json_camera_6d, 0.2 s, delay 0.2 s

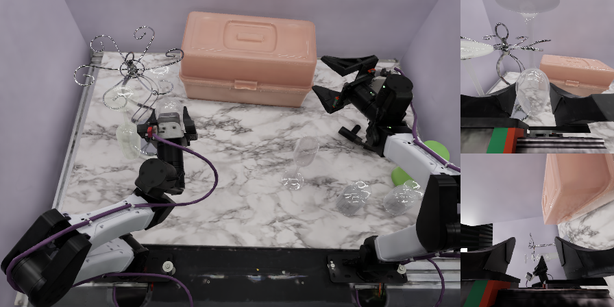R 239 -203 872, -49 -72 48, -4 57 82, 90. L -145 -100 816, -10 -97 23, 100 -9 4, 69. Camera 936, 3 -49 -87
{"right": {"position": [0.239, -0.203, 0.872], "rotation": [0.868, -0.385, 0.314, -0.042, 0.573, 0.818], "gripper": 0.090}, "left": {"position": [-0.145, -0.100, 0.816], "rotation": [0.013, -0.232, -0.973, 0.995, -0.092, 0.035], "gripper": 0.069}}

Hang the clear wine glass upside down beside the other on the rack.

{"right": {"position": [0.239, -0.203, 0.872], "rotation": [0.868, -0.385, 0.314, -0.042, 0.573, 0.818], "gripper": 0.091}, "left": {"position": [-0.142, -0.106, 0.816], "rotation": [0.022, -0.206, -0.978, 0.992, -0.115, 0.047], "gripper": 0.028}}
